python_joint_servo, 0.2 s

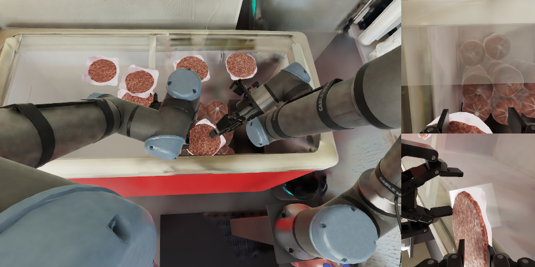R joints -69 -115 -139 -20 144 -5, 318 -86 3, -33 74 -58, 23 -53 -82, 26. L joints -113 -103 -133 -33 90 -110, 335 17 -20, 1 0 -100, 100 -4 1, 70. Camera 56 41 722, 35 -10 -93, -10 -99 7
right.servo_j([-1.201, -2.006, -2.433, -0.349, 2.521, -0.090])
right.gripper.move(0.026)
left.servo_j([-1.969, -1.798, -2.319, -0.582, 1.572, -1.927])
left.gripper.move(0.070)

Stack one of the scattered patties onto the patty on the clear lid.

right.servo_j([-1.211, -2.039, -2.427, -0.347, 2.597, -0.121])
